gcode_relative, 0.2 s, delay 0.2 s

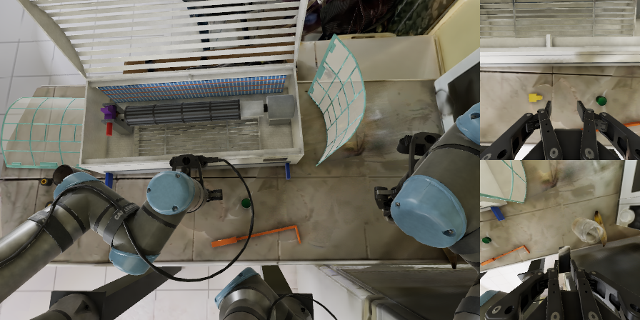R 307 -531 234, -30 -6 -95, -17 -98 11, 28. L 354 -72 89, 7 0 -100, 5 -100 0, 58. Camera 295 -217 852, 21 4 -98, 0 -100 -5

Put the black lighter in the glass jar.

T1 G91 G1 X-3.6 Y-36.0 Z-12.9 A2.3 B4.2 C3.4 S0.2
T2 G91 G1 X-4.5 Y-38.4 Z-7.6 A0.0 B1.1 C0.2 S57.8
